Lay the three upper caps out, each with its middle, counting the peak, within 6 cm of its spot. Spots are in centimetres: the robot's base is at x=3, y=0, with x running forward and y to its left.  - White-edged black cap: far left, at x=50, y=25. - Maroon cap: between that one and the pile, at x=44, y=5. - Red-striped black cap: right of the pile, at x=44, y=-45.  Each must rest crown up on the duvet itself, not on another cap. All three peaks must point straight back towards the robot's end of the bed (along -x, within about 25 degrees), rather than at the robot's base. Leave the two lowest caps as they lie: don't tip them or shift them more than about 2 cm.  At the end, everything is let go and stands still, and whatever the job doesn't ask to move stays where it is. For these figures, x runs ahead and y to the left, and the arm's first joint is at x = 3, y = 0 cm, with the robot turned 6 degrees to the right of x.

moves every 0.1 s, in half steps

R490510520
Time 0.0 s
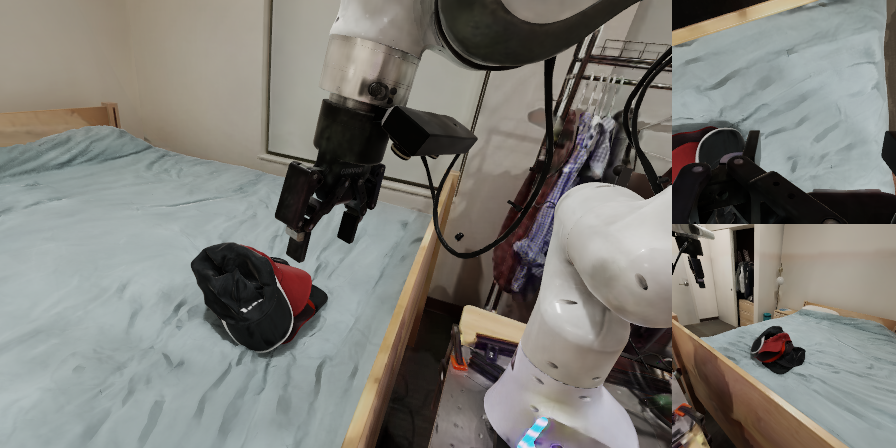C525 R500558339484599497439488422087e628477326

R479520543502500500500
R460536578504498501500
R446550610506498501500
R434562628506496499500
R429568635504496499500
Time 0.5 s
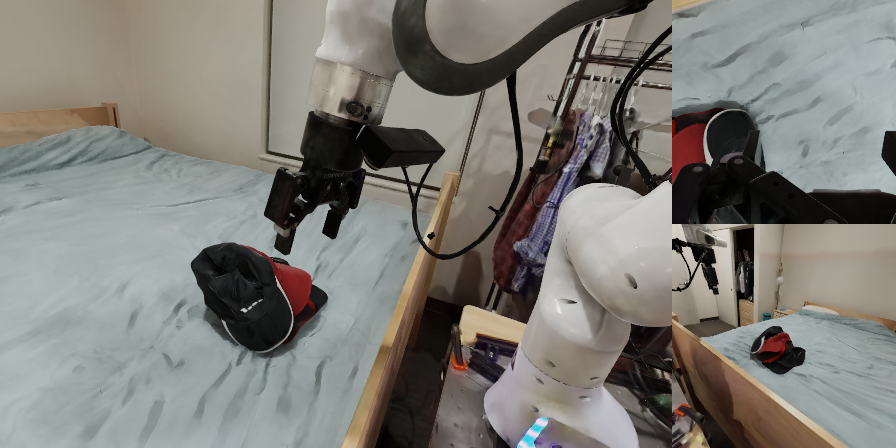C525 R494564353482598500439489422087e620473328

R427570637504494499500
R423566636504494499500
R419564635507494497500
R417562635507494497500
R416564637506494499500
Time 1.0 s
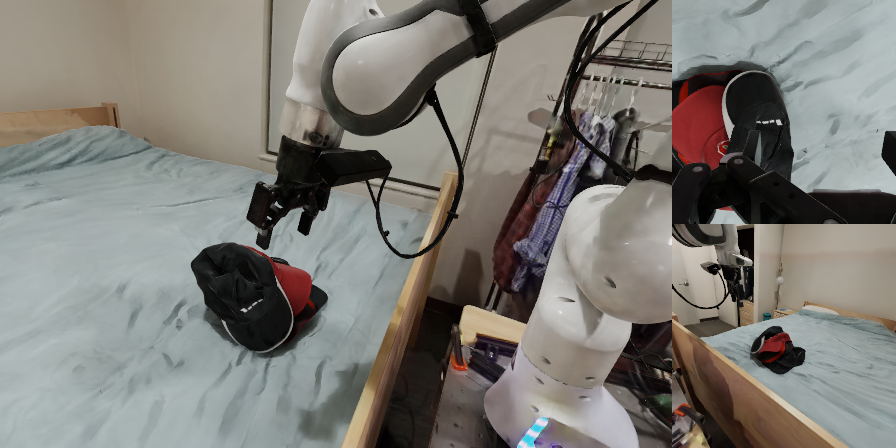C525 R484574374481598503440491421087e601467335

R416564639504494499500
R416566641504494499500
R416566641504494499500
R416566637506494499500
R420564631506496501500
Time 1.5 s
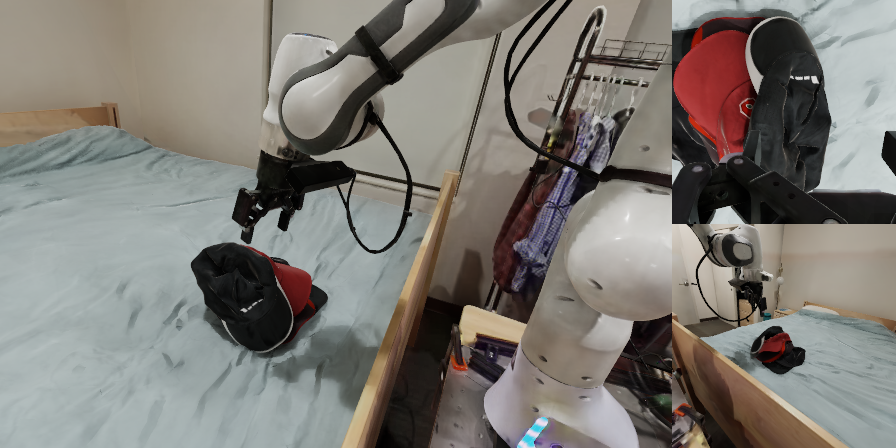C525 R472586399480598507441493420087e579467350

R432554609506496501500
R442542589504496501500
R458526559
R470510537
R481502525
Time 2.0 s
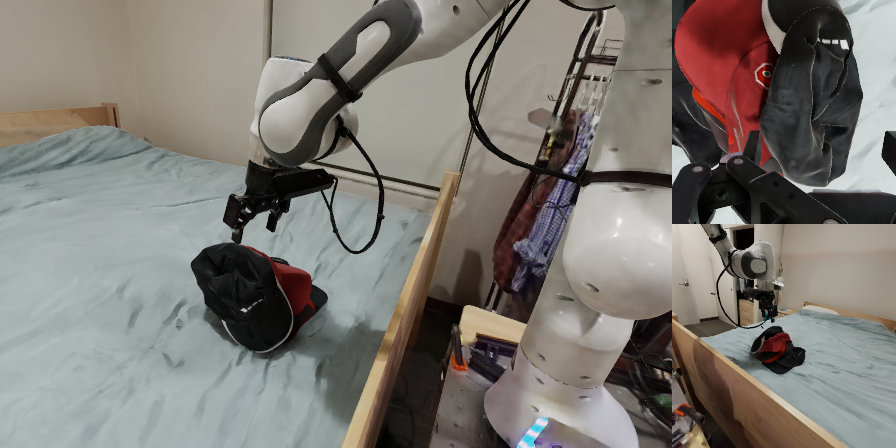C525 R465593410480598507441494420087e568471358

R486498518
R491498517
R493498515
R493500515
R496502511
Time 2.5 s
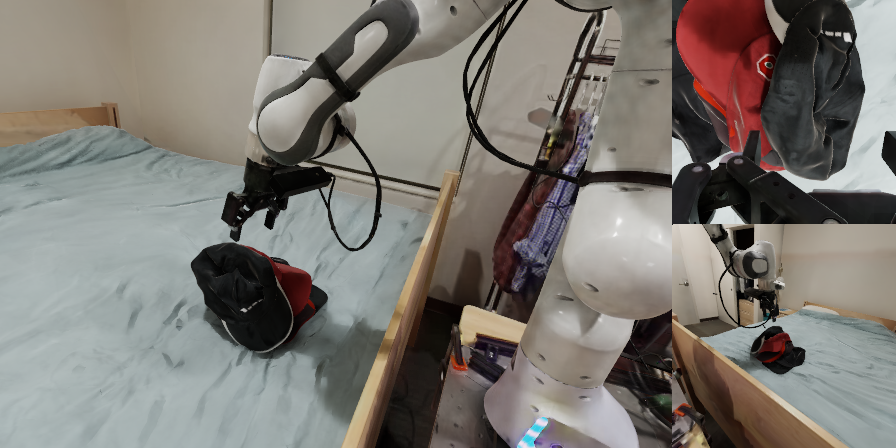C525 R464592412480598508442495419087e567471359

R497504507
hold
hold
hold
R501498496
R501498496
R501498496
R501498496
R501498496
R501498496
R501498496
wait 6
R515516507500502500500
R528532514500506500500
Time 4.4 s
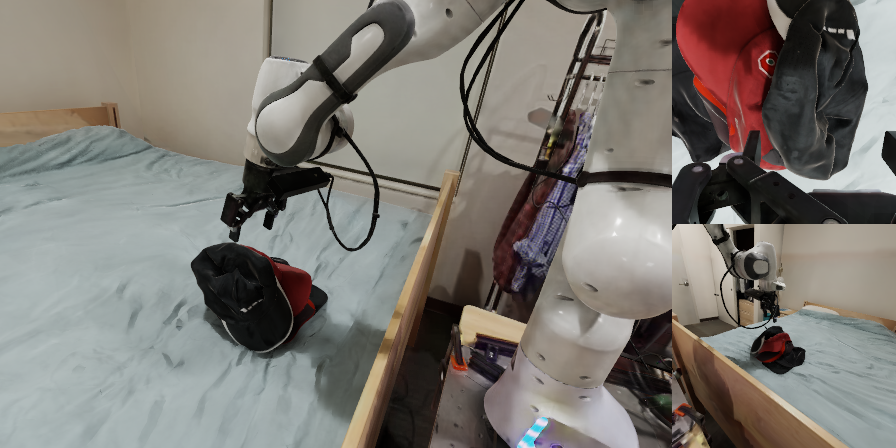C525 R463593412480598508442495419087e566471360

R529556518500506500500
R526570521500506500500
R515564517
R503562515
R495556513
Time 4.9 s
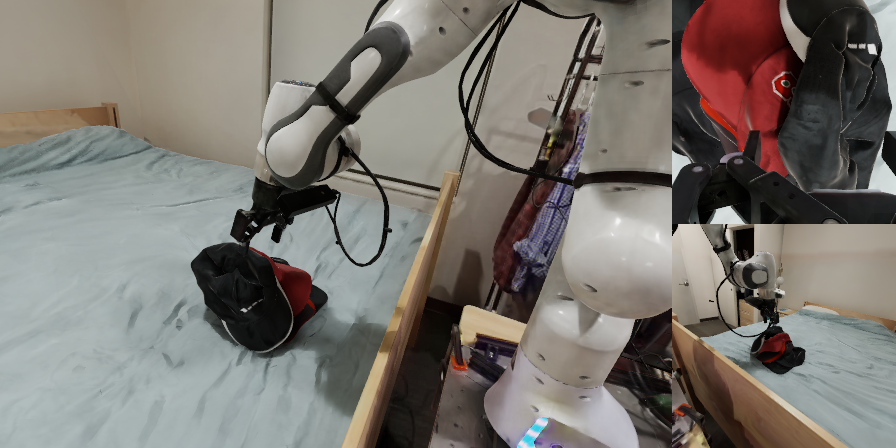C525 R467602414480598509440495420087e564473362

R493550513
R493542513
R493538513
R491532513
R491530515
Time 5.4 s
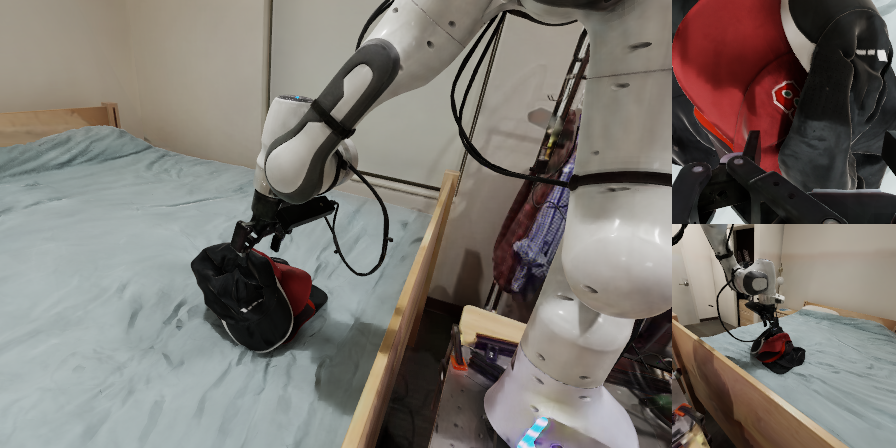C525 R467608414480598509441495420087e560475365

R489530514
R489532514
R489528514
R489522514
R491518513
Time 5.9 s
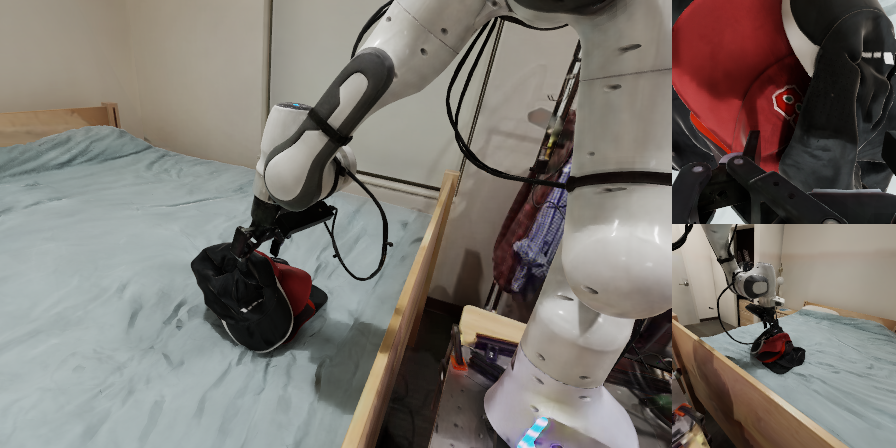C525 R466611414480598509441495419087e558476366

R491514513
R491512513
R491510513
R494510511
R495508505
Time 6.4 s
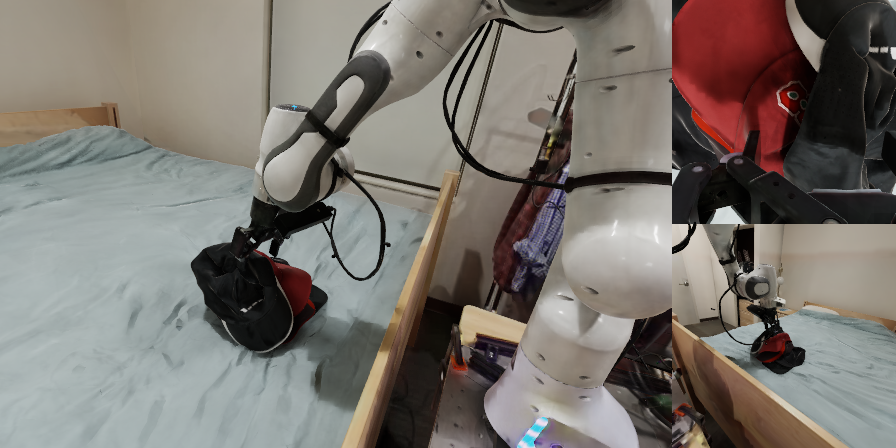C525 R466612416480598509441495420087e558477367

R496506501
hold
hold
R500496498
R502496498
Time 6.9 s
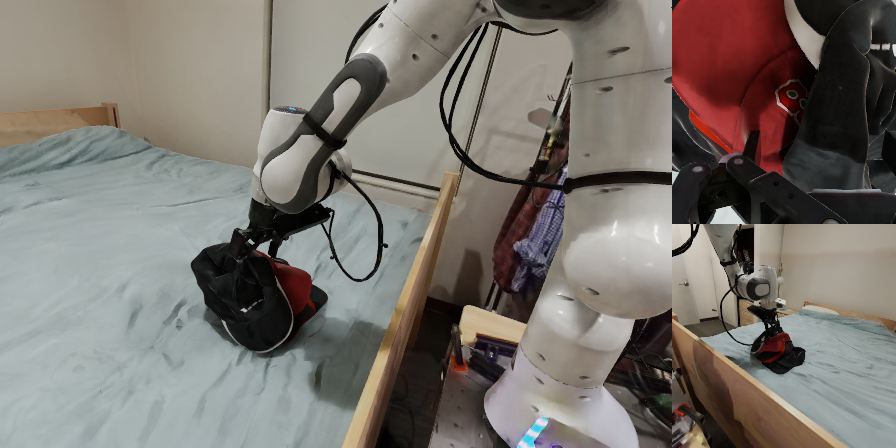C525 R465613416480598509440495420087e556477367

R502498498
R502498498
R502498498
R502498498
R504498499
R504498499
R502498498
R502498498
R502498498
R502498498
R502498498
R502498498
R502498498
R502498498500500500460
R502498498500500500460
R502498498500500498460
R502498498500500498460
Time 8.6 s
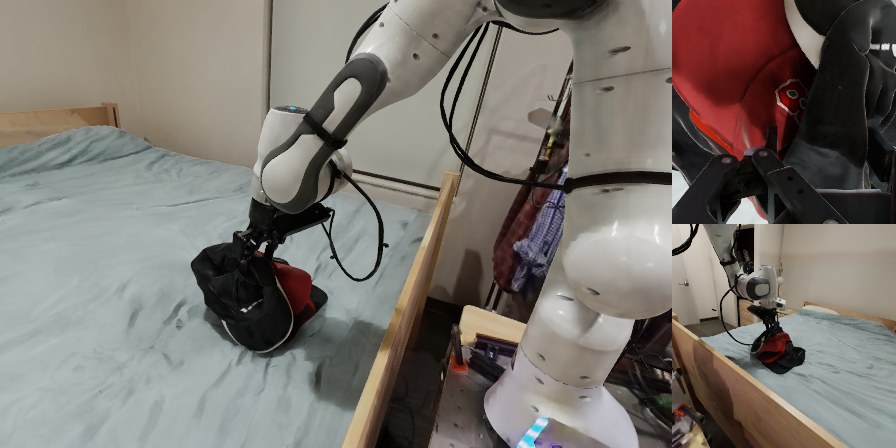C525 R465612416480598509440495420059e557477367

R502500498500502498460
R502500498498502500460
R502500500498500500460
R502500500498500500460
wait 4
R499486494
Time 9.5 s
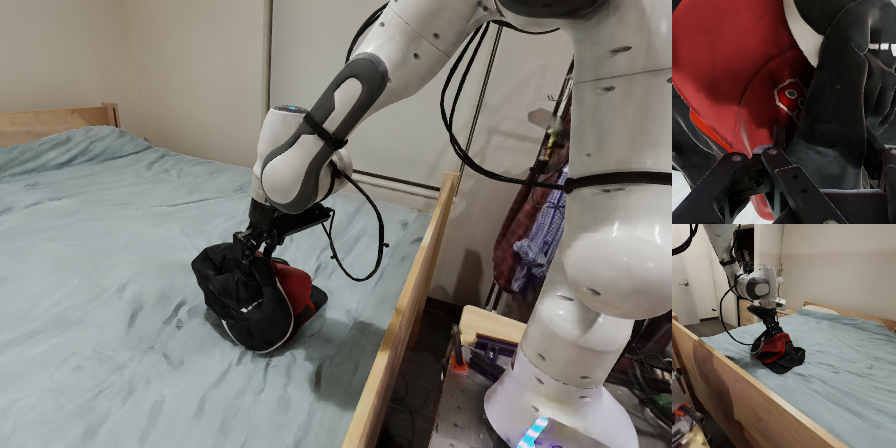C525 R465612416480598509439495421054e557477367

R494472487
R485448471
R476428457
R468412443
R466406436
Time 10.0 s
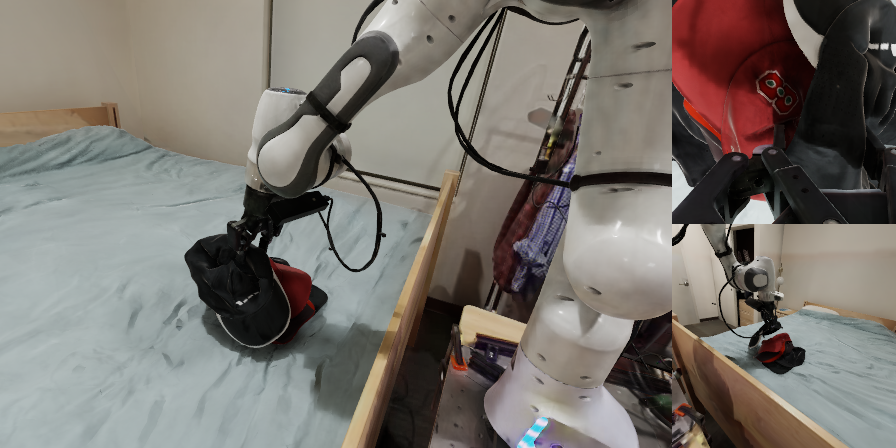C525 R463603411480598508440495420054e561474363

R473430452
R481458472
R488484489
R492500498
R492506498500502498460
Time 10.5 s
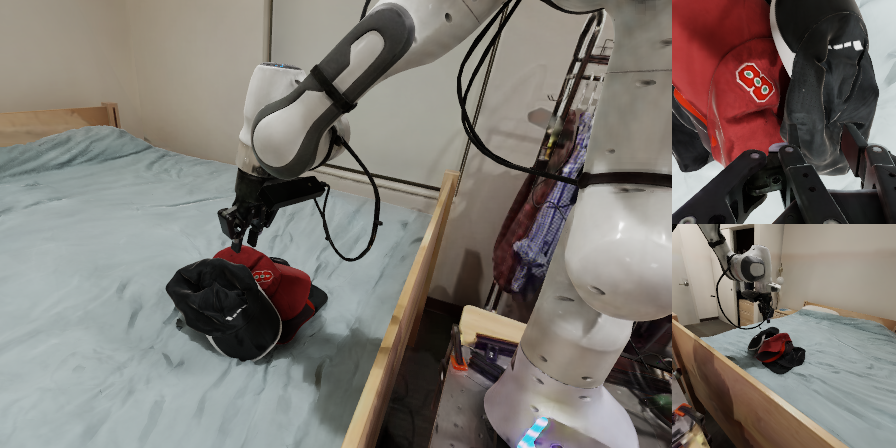C525 R461595406480598508440495420032e565472359

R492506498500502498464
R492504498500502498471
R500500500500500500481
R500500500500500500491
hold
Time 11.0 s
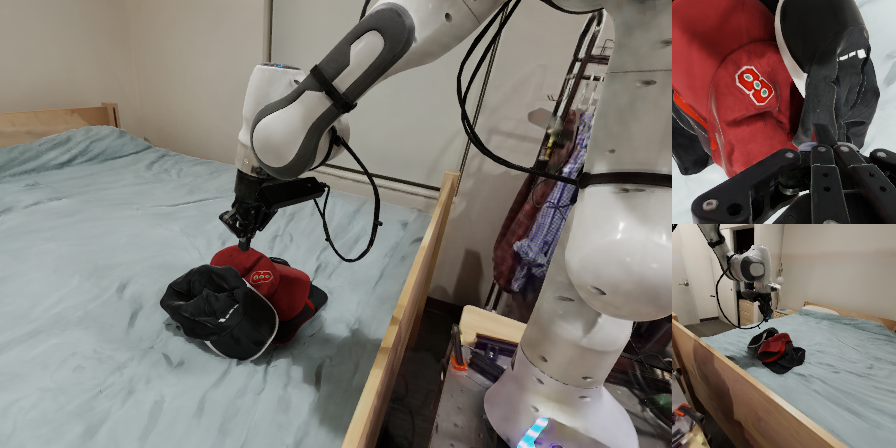C525 R461596405480598508439494421000e565472359

hold
R491502506497496493512
R482504511494494489512
R464506519490490480532
R446510526487484473522
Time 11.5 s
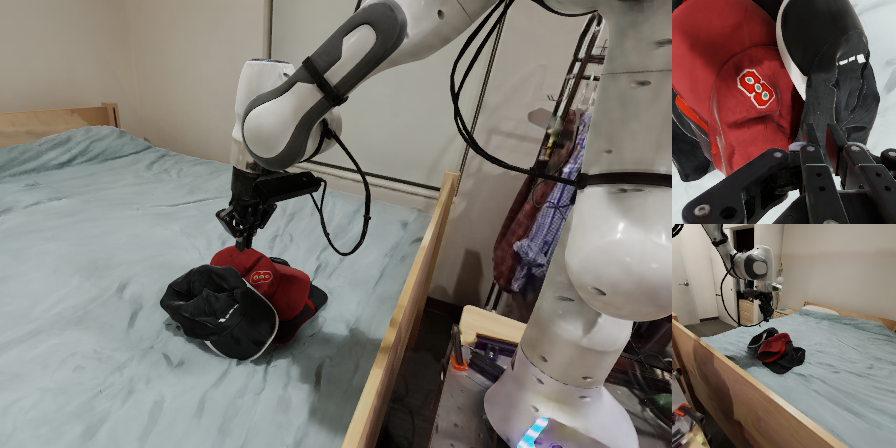C525 R461595405485599506439495421012e563472360

R433514532484480468540
R428520535483478470536
R433522532485480475526
R439522529488482479537
R448520525489484482527
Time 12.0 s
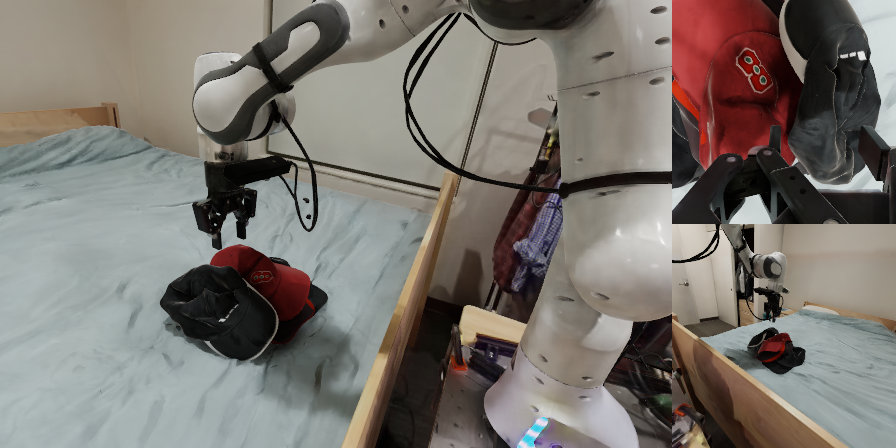C525 R453597410504600495445498416064e550481368

R453514519491484484518
R458510516492486488509
R462508515494488491500
R467508514494488491510
R469506514494488491510
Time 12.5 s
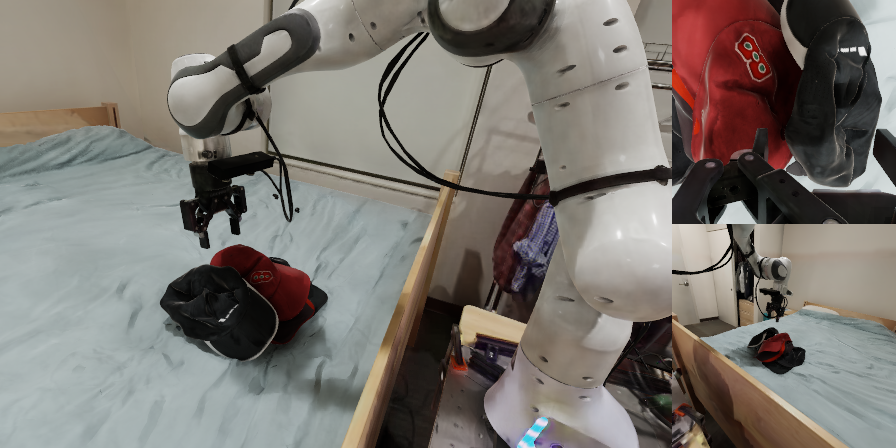C525 R448598412513599491448499414082e542489372

R469506514494488491510
R473506513495488495500
R478506510496490497500
R482506507498492500500
R487504506498492500500
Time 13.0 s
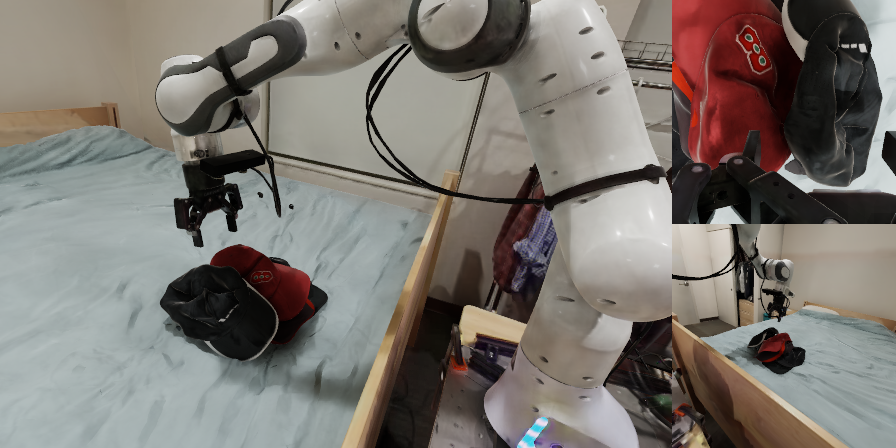C525 R446598413517598489450499413087e538493374

R489502504500492500500
R491502504500492502500
R491502502500494502500
R494502501
R496502501
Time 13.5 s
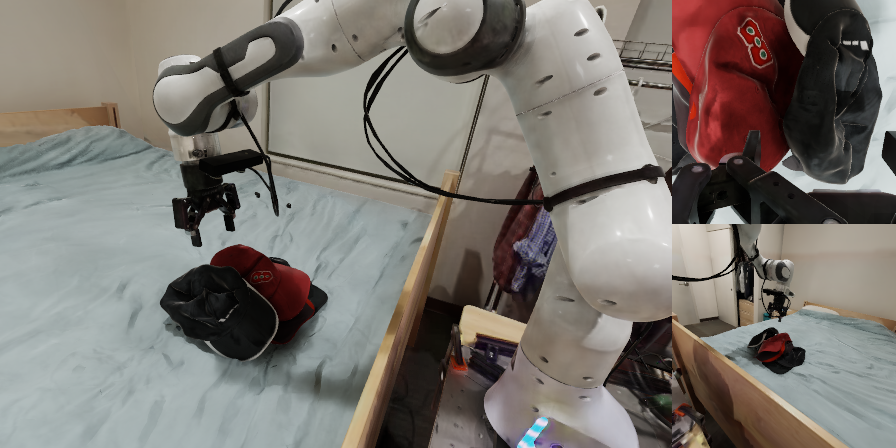C525 R445598413517598489453499412087e538494374

hold
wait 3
R504518499
R509538496
R511562494
R514576492
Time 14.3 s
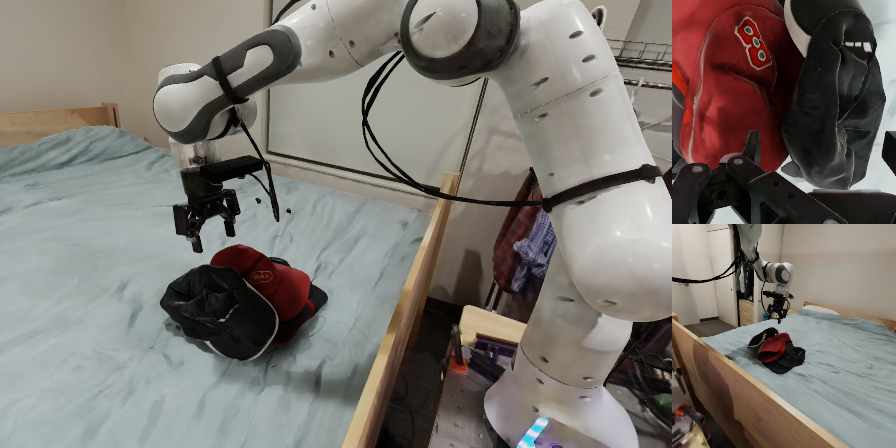C525 R445603413518598489453498412087e537495375

R511574494
R511566494
R511552496
R509540496
R509532498
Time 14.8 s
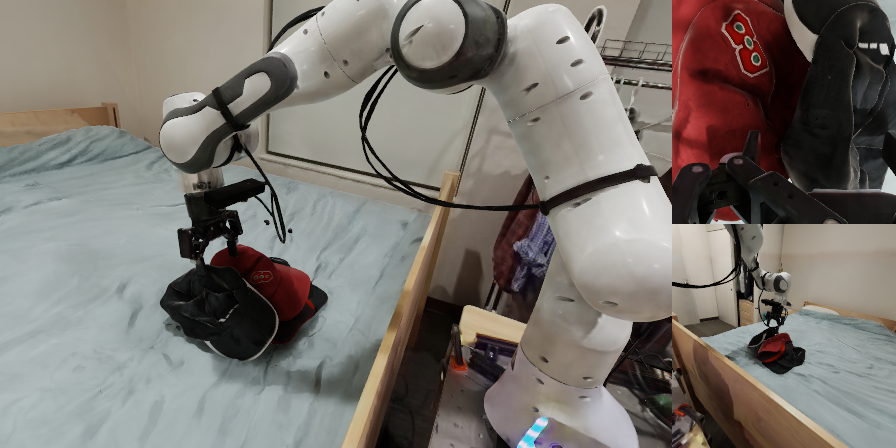C525 R447614411518598488454498411087e535498376

R508526500
R508524500
R508524500
R508524500
R508524500
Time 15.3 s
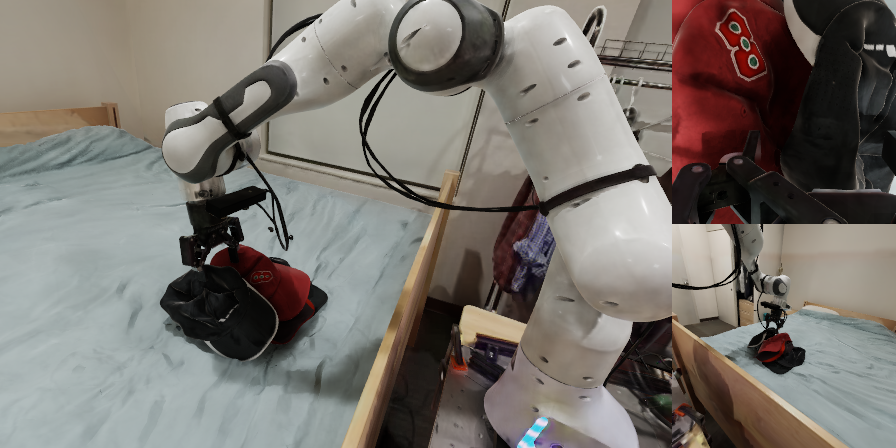C525 R447617411518598488454498411087e534499376

R506518501
R506512501
R504508503
R504506503
R504504503
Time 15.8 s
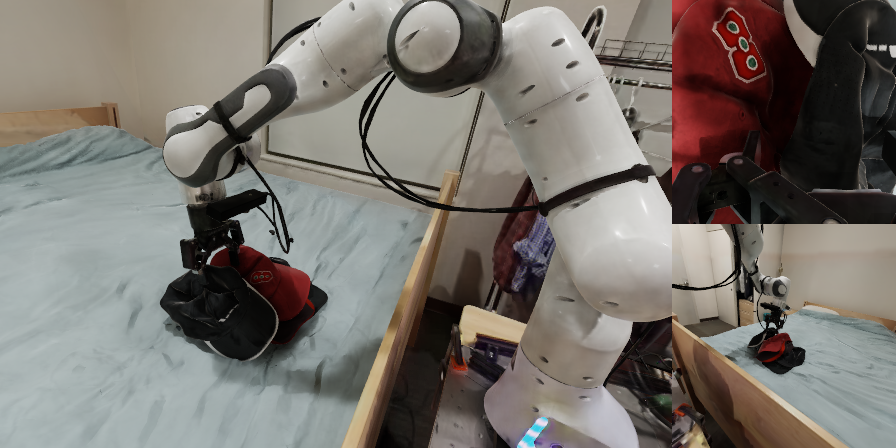C525 R448619411518598488454498411087e534499377

R504504503
R506504501
R508500502
R506496501
R506492501
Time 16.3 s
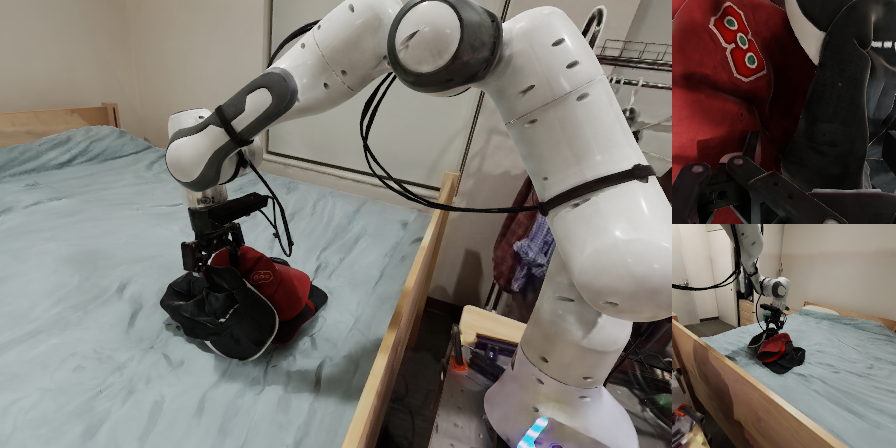C525 R448620411516598489454498411087e534499377

R506492501
R504494499
R502496498
hold
hold
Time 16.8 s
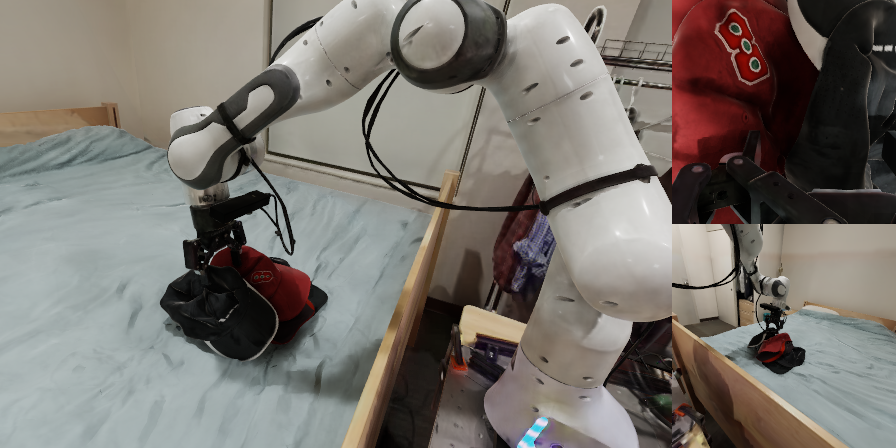C525 R449619411516598489453498412087e535498376

hold
hold
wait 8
R498502500498500500460
R498502500498500500460
R498500500498500500460
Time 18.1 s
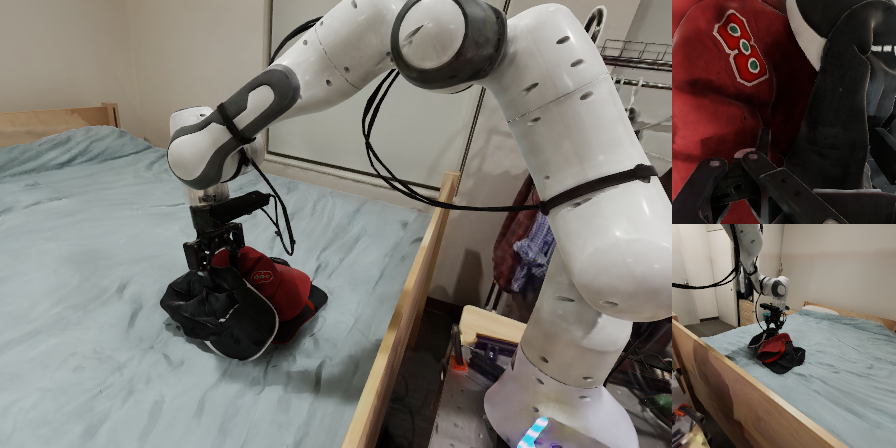C525 R449619411516598489453498412069e535498376

R498500500498500500460
R498502500498500500460
R498502500498500500460
R498502502498500500460
R498502500498500500460
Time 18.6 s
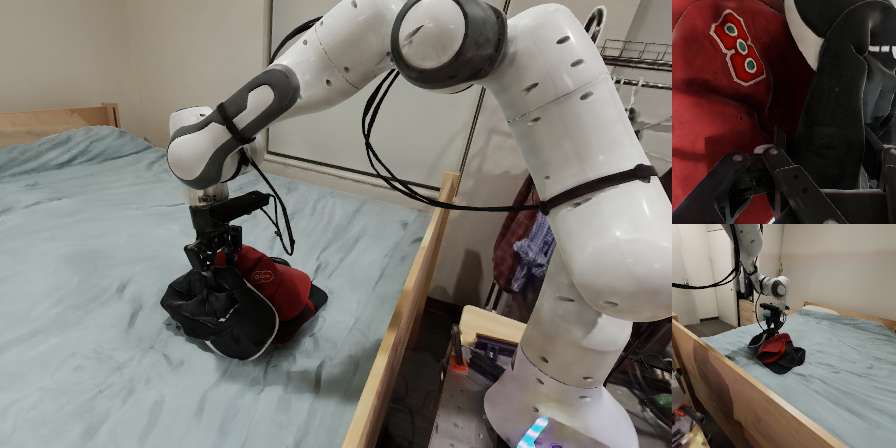C525 R448619411516598489453498412053e535498376

R498502502
R498502502
R500502500
hold
hold
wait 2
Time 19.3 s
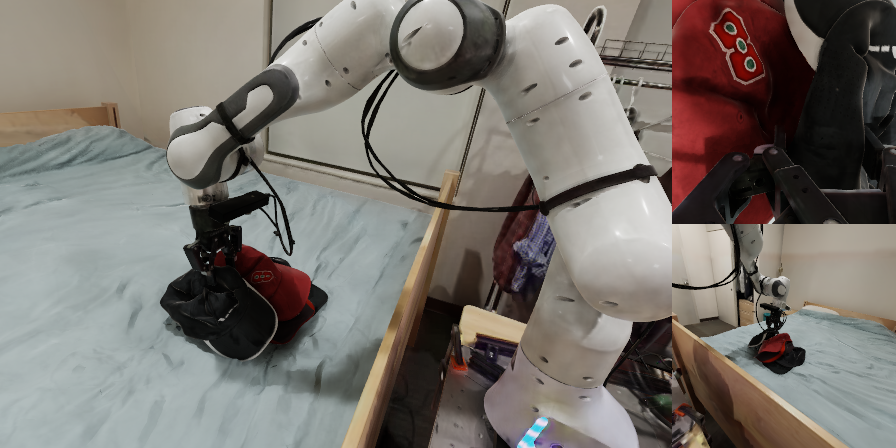C525 R448619411516598489453498412053e535498376

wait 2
R499486494
R497472485
R490446469
R486424455
R485404442
R486392436
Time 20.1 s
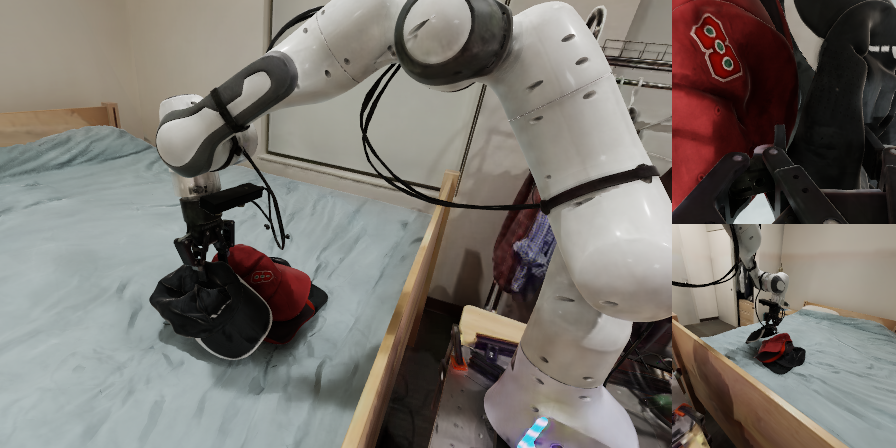C525 R445612405517598487454496411053e535497375

R493414450
R502440468504504499490
R509468485504504499490
R511484494504506499490
R511488496504506499490
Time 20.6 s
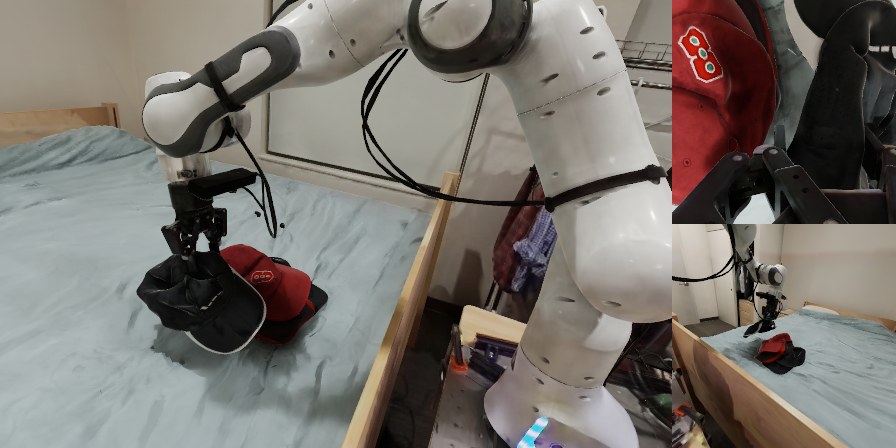C525 R443605401516598488455496411053e537493372

R511488496504506499490
R511488496
R511488496
R509490498
R507492497
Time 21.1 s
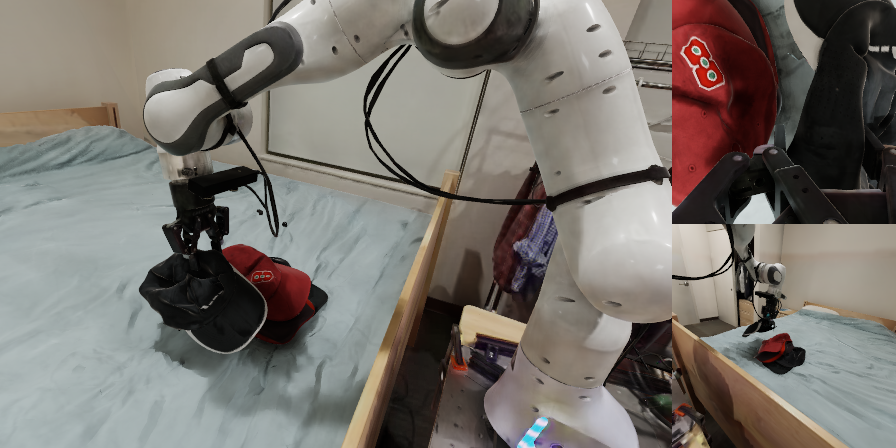C525 R444604400517598488452497412053e538492371

R502498498
hold
R497504504
R495504503
R495504503
R493504503
R493504503
R493504503
R493504503
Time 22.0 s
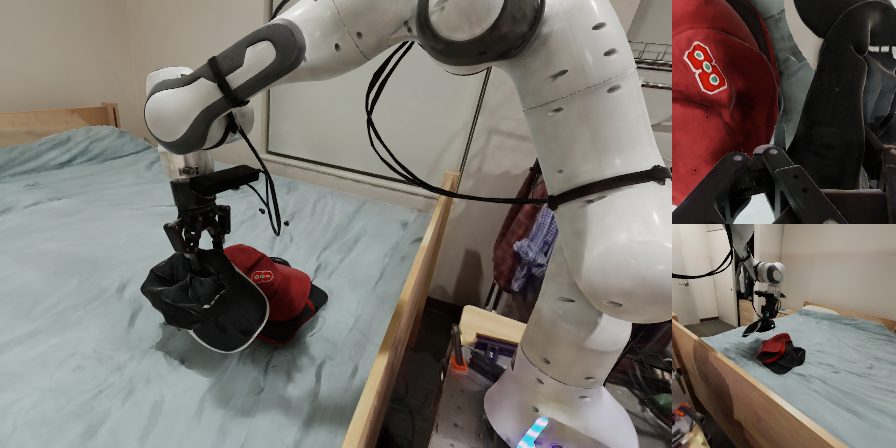C525 R445603400517598489452498412053e538491370

R496504501
R496504501
R498504502
R498504502
hold
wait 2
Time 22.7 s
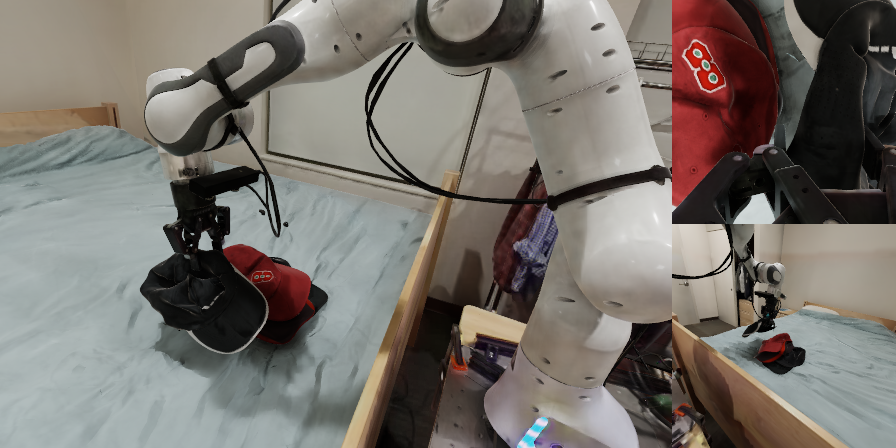C525 R445603400517598489452498412053e538491370

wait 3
R504498478491498502490
R509498453483496505490
R521502412469494510490
R533506382459494514490
R547512364454494518490
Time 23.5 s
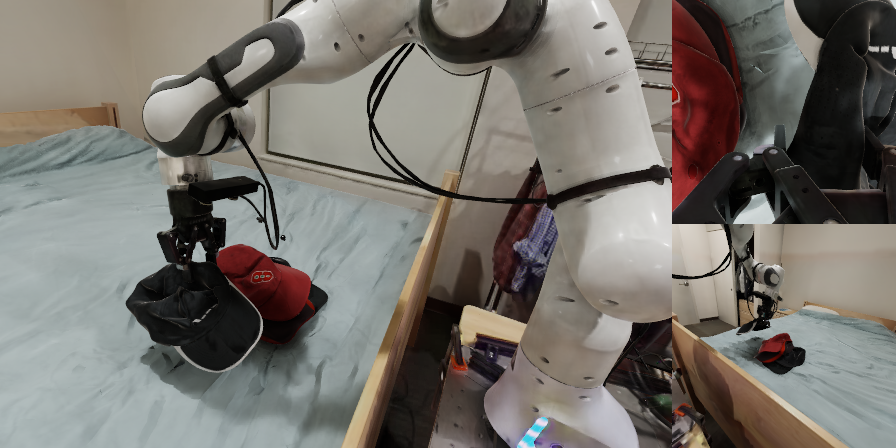C525 R445606388513596476455484412053e539490371

R556512358451494519490
R563518355451494519490
R565522354451494519490
R565528356451494519490
R564532358451494519490
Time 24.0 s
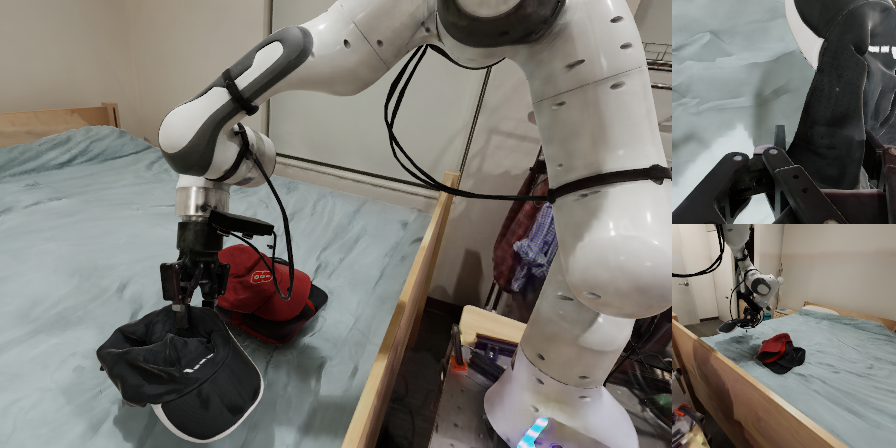C525 R451612361504584446461452421053e543488372

R559542373458496518490
R552554390462496515490
R537566424475498512490
R526574452482500509490
R515574474489502506490
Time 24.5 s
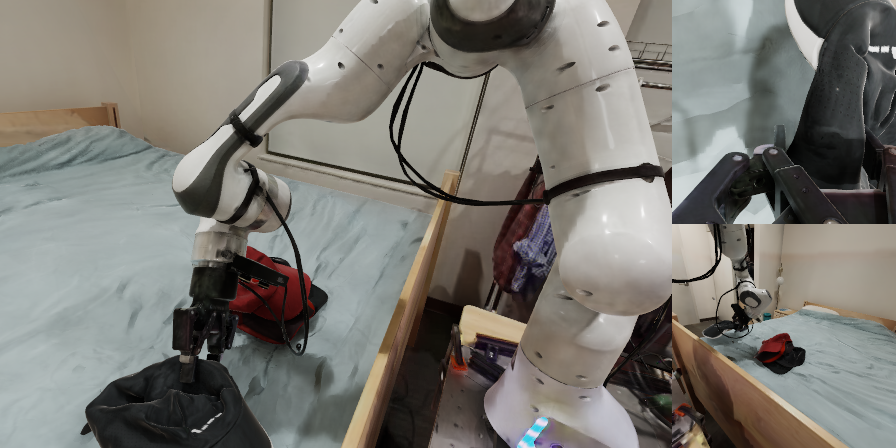C525 R458623345500573432467436430053e542491375

R509570487493502503490
R505560493495502503490
R501550494
R499530496
R497516495
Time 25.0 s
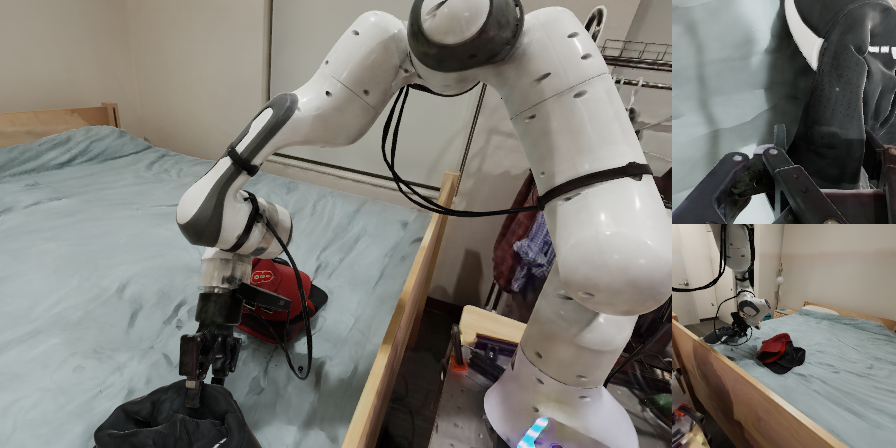C525 R459633344500573431468435431053e538496379

R496504497
hold
hold
hold
hold
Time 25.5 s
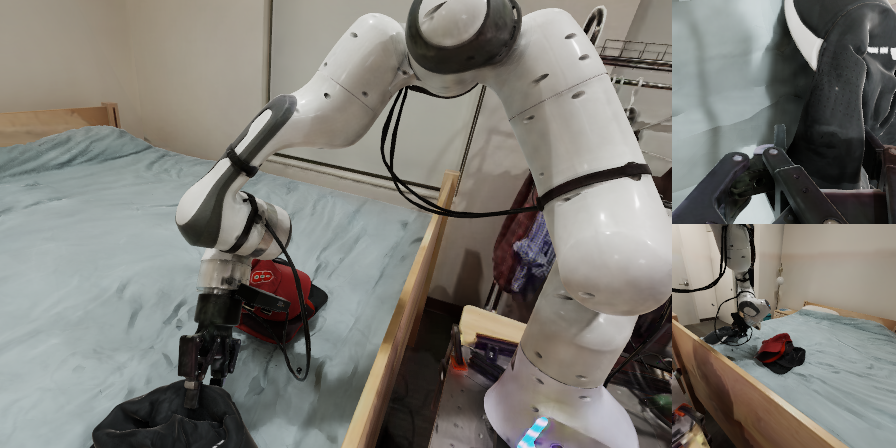C525 R459633344499572431468434432053e537497379

hold
hold
hold
R502498498500500500534
R502498498500500500534
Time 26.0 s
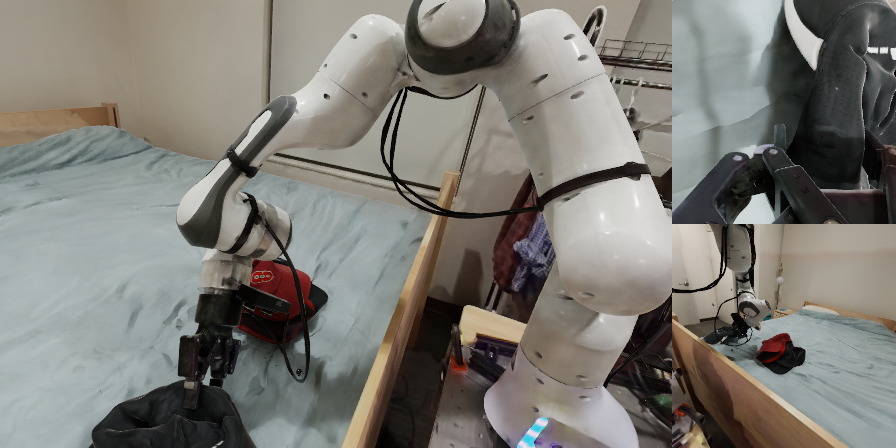C525 R459634344499572430468434432057e537497379

R502498498500500500534
R502500498500500500527
R504500501500500500517
R504500501500500500508
hold
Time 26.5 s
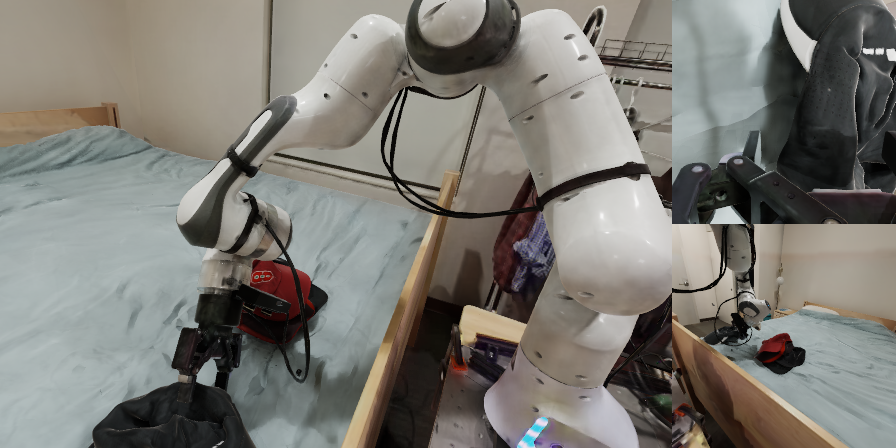C525 R459633344499572430468433433087e537497380

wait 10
R500480518
R501460539
R502434564502500498500
R506414583505498497500
R513402602520500494500
R516398615535500488500
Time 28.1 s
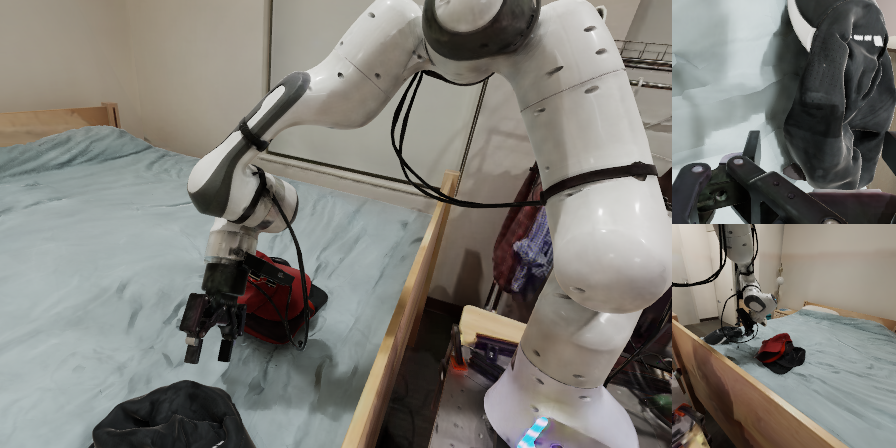C525 R458623357495575434468436430087e543491379

R521400622548504485500
R523402621554506484500
R527418621556508482500
R529432624558508483500
R529456632558510483500
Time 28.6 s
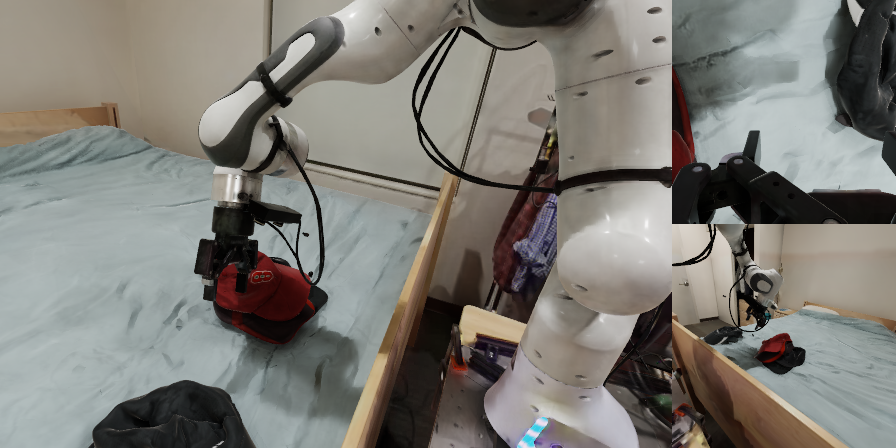C525 R460608381498592461463463415087e552481370

R526472639558510485500
R521488645560512487500
R516496648560512487500
R513498645557512489500
R509498640555512490500
